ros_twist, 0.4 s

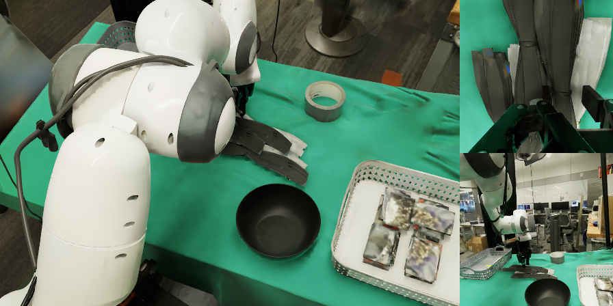R 621 186 24, -9 -8 -99, 99 6 -10, 35. Camera 10 -227 961, 45 32 -83, 58 -82 0

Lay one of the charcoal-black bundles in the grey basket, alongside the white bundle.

twist: {linear: {x: 0.008, y: 0.000, z: -0.010}, angular: {x: 0.00, y: 0.00, z: 0.00}}
gripper: {position: 0.035}
